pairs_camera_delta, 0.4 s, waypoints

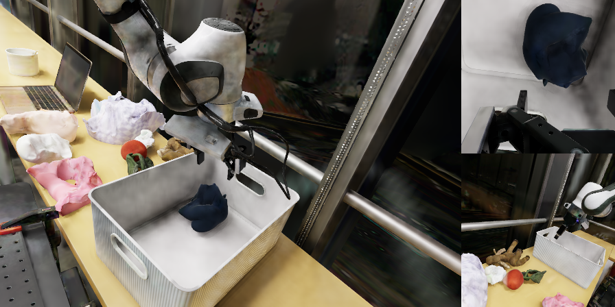R -38 41 689, -8 74 67, -84 -41 35, 85. Camera 538, 22 -85 -48

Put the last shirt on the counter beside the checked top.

position x=-25 y=+87 z=+54 rotation rx=+0.8 ry=-2.5 rz=+2.4 grip=+1
